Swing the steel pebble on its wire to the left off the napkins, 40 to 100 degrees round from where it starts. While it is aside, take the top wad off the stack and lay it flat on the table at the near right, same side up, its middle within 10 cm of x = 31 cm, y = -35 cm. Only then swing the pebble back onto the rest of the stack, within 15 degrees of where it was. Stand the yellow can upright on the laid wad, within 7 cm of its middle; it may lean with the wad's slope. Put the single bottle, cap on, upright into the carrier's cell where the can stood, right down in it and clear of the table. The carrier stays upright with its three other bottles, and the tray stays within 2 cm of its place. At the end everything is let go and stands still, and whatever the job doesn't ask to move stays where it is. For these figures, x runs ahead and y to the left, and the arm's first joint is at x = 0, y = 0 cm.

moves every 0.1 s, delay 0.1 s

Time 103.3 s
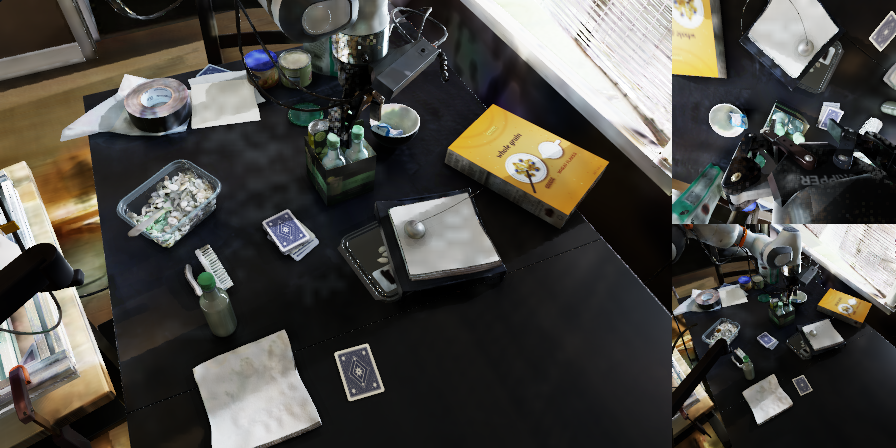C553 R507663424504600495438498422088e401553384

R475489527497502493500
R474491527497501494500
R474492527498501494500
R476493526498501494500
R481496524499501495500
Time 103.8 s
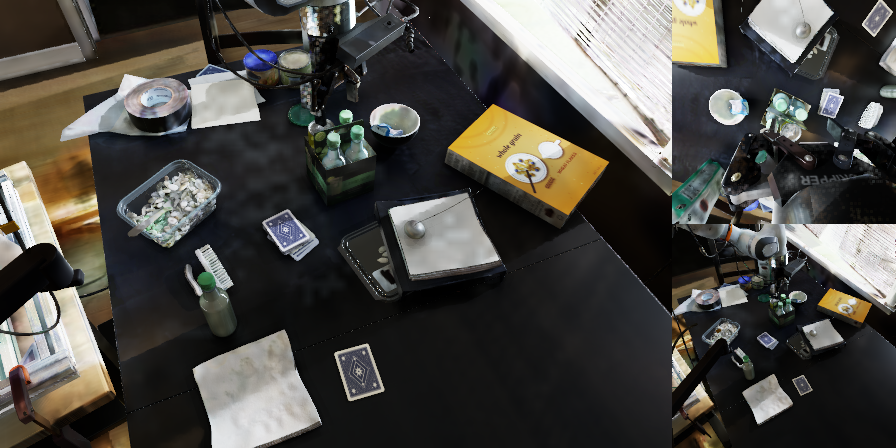C553 R496659435507599489435496424088e394547389

R486499520500500495500
R490501518501499496500
R493502515501499496500
R495501514501499496500
R496500514501499496500
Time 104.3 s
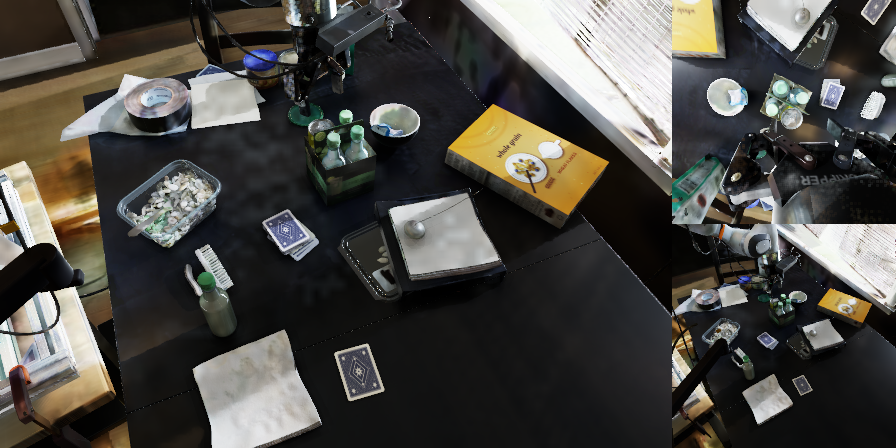C553 R491660440508599487434496425088e392546391

R497499514501499496500
R497499514501499496500
R497499514501499496500
R499499512501499496500
R500498510501498496500
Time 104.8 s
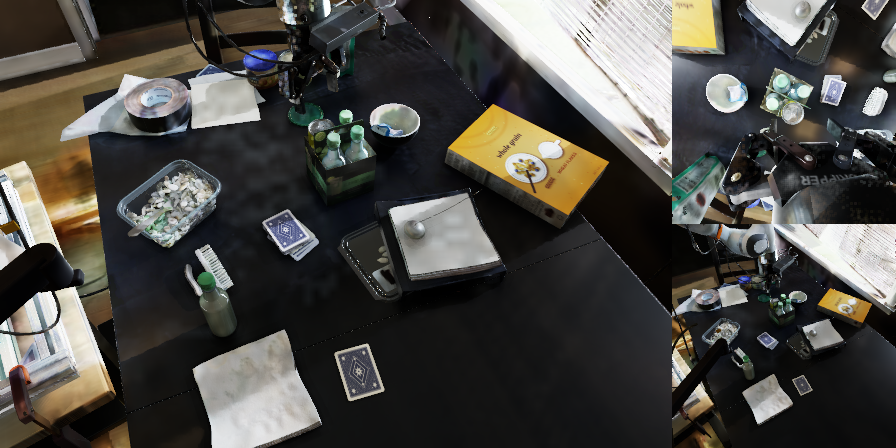C553 R488661442509599487433496426088e391546392

R502498508501498496500
R503497507501498496500
R503497507501499496500
R503497507502499497500
R501498506501499497500
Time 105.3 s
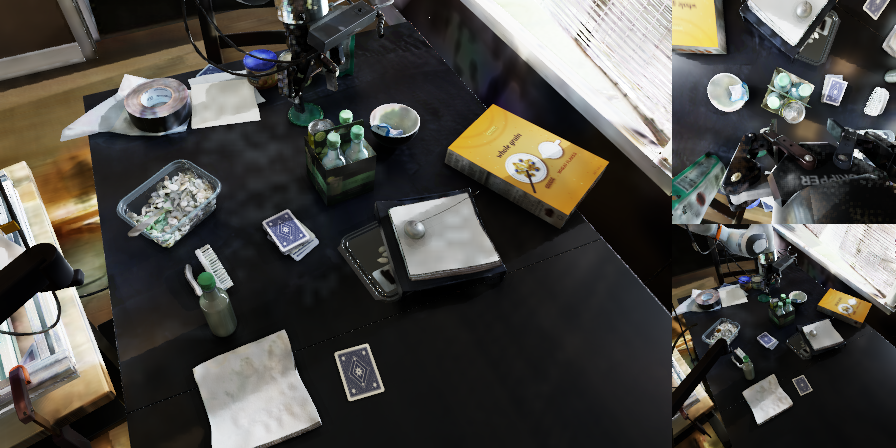C553 R488661444510599487434497425088e391545392

R501499504
hold
hold
hold
hold
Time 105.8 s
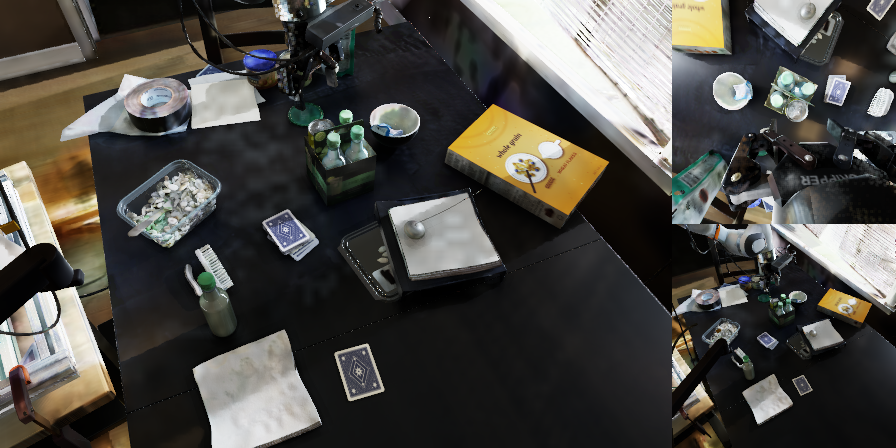C553 R489660445513598488434499425088e390545393

hold
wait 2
R500511499500500501492
R501521498500500501492
R501530498501500501494
R503536498
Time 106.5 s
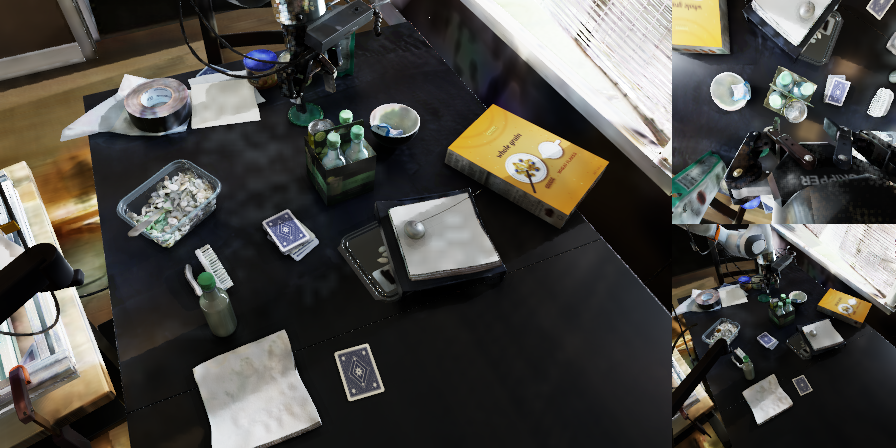C553 R488662444512598488434499425080e390545393

R504536500
R505534501
R505530502
R505528502
R504526502
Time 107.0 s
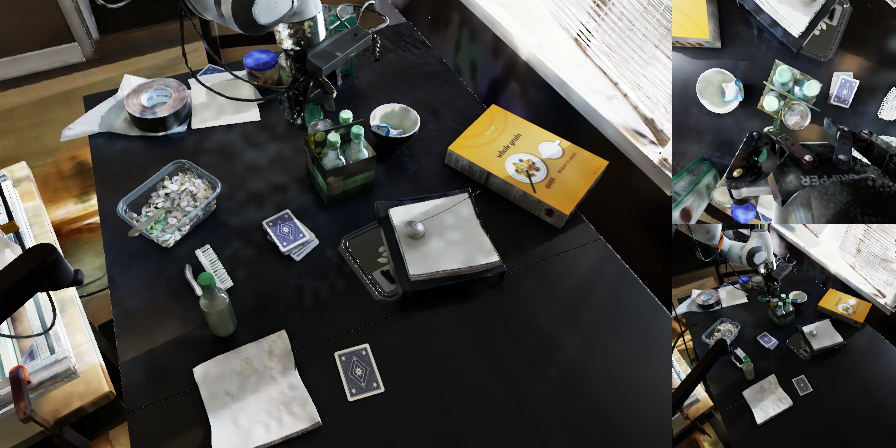C553 R488673443512599488434499425080e394549394

R504526502
R504520502
R504514503
R504509503
R505506503
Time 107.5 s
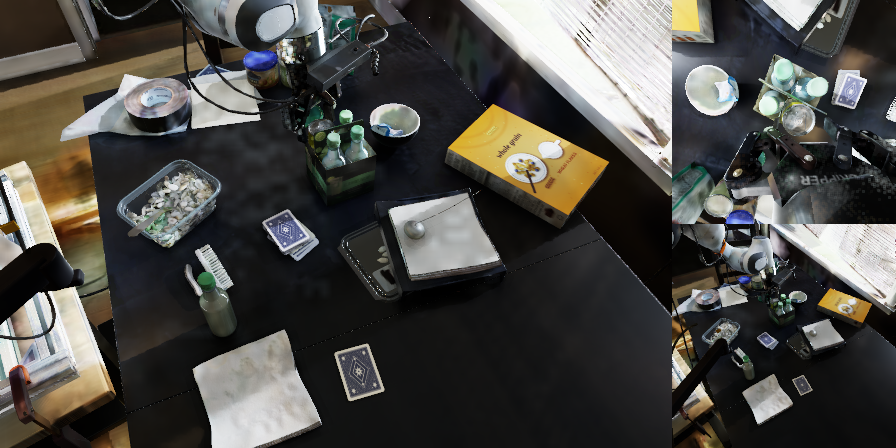C553 R488679443512599488434499425080e396551395

R505505503500500500460
R505505503500500500460
R505505503500500500460
R505504503500500500460
R503504501499500500460
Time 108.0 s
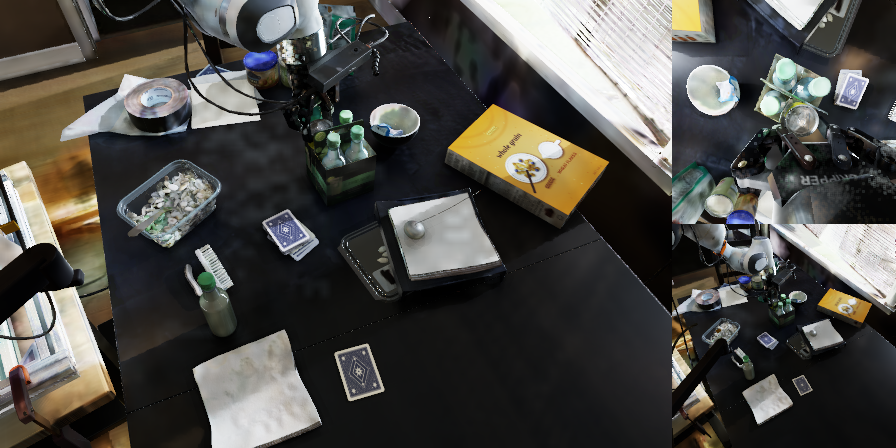C553 R488679444512599489435500424056e396552395

R502504500499500500460
R502504500499500500460
R502504500500500500460
R502503500
R502503500
R502503500
R502503500
R502489500
R502474500
R502457500
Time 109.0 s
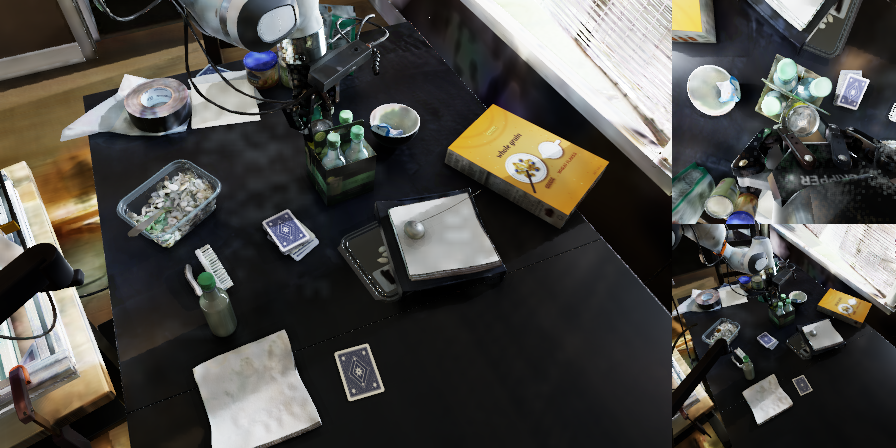C553 R489679444513599489435500424056e396551395

R501441500
R498428499
R495421499
R493416500
R490413500
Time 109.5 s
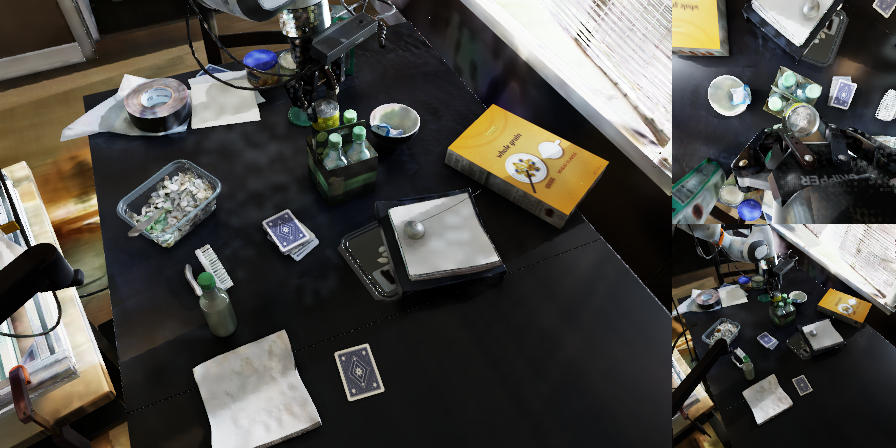C553 R491662444514598487433499426056e391547393

R489412501502498502490
R487411502502498503490
R483419487502504503490
R481427472503509503490
R481452459504512503490
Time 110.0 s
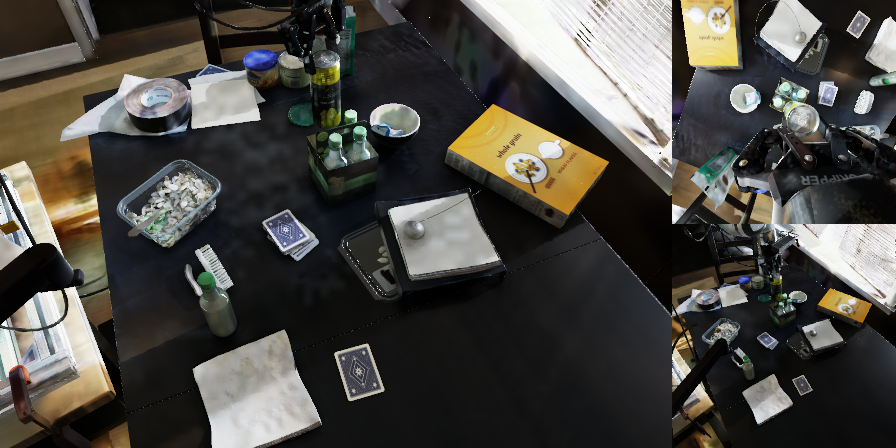C553 R491637443514598486431500428056e384540390

R481473451504513503490
R480490447504513503490
R478497458503510503490
R479501462504511502490
R481502464505511501490
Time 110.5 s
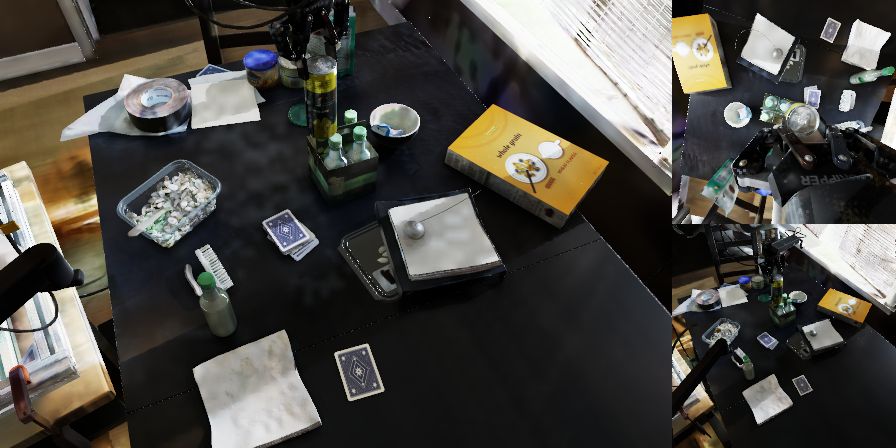C553 R490631426510598484420498439056e379535384

R482504460505512500490
R484501466505510500490
R486503466505511499490
R488506467505513499490
R489509464505515499490
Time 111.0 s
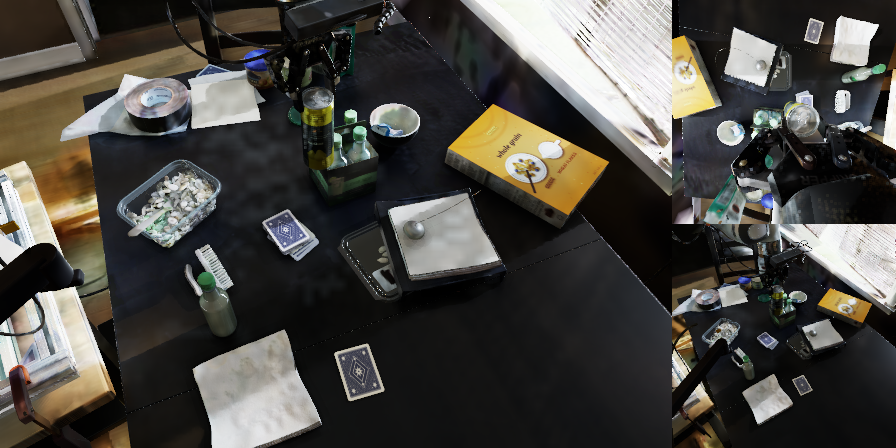C553 R489637412507598484412499452056e378534381

R489506471505512499490
R489506469506512499490
R488506468506512499490
R488508464506514499490
R487504471505511499490
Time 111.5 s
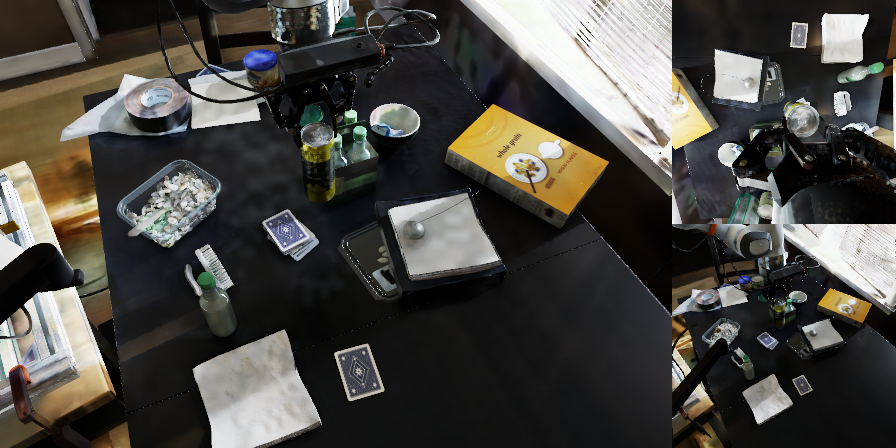C553 R489645397505599484405500469056e378534378

R485503470505510499490
R483503469505509499490
R482503464505510499490
R482500470505508499490
R480498469505507498490
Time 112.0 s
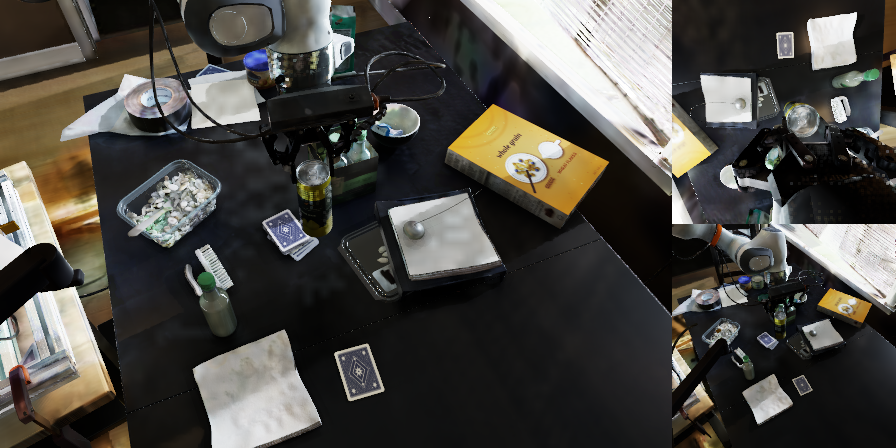C553 R487652382503599485402500481056e379534375

R479498468505507498490
R477498465505507498490
R478496471505506498490
R478496470505506498490
R477496469505505498490
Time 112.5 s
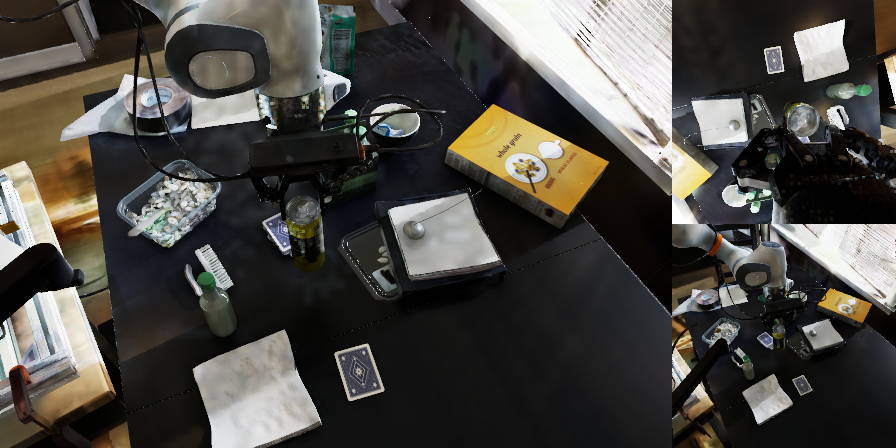C553 R483656370502599485401500489056e378533372

R476497465505505498490
R479495472505503499490
R478496471505503499490
R478497470505502498490
R477498466505503498490
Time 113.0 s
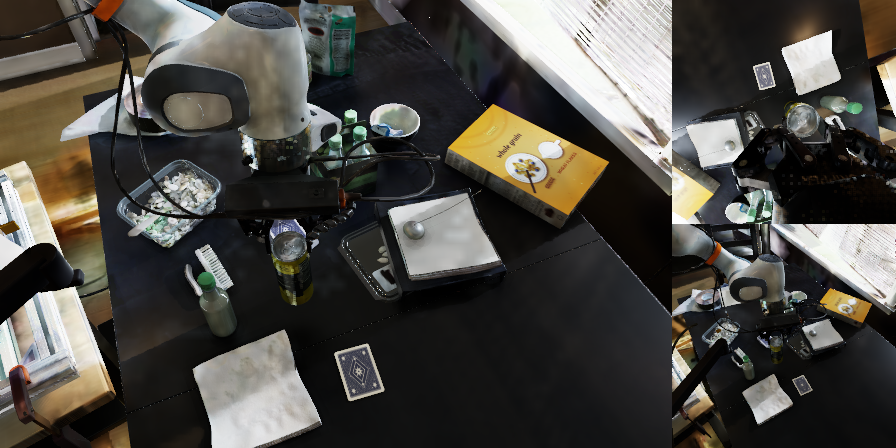C553 R478659356501599485400500497056e376532369

R479496473504502498490
R479497472504502498490
R480498471505501498490
R478500467505502498490
R481498473505501498490
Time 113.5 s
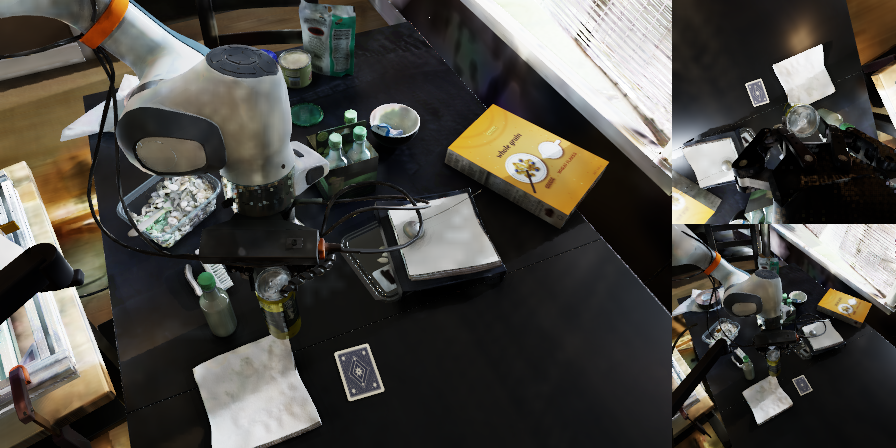C553 R473664342500599486400500504056e376532366

R481500472504501497490
R482503473504501497490
R483505473504501497490
R484505475504501498490
R488507481504501498490
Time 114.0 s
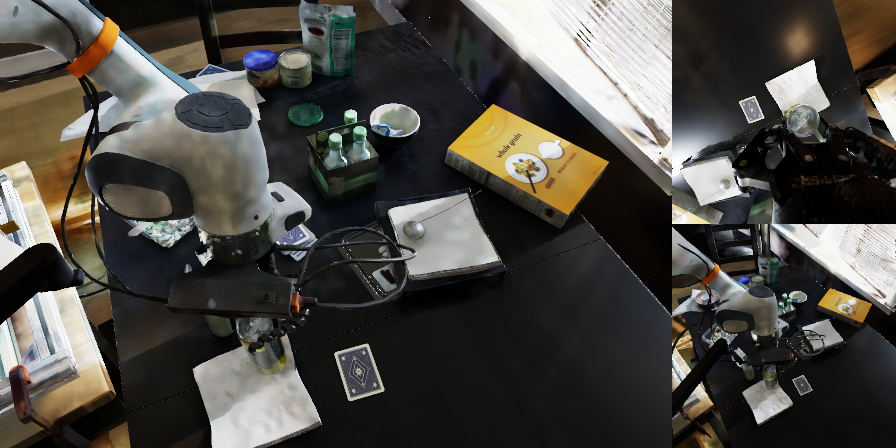C553 R467667329500599486400501508056e376532363

R491508487504500498490
R494508492504499498490
R495506495504499498490
R495504497503499498490
R496501497503499498490
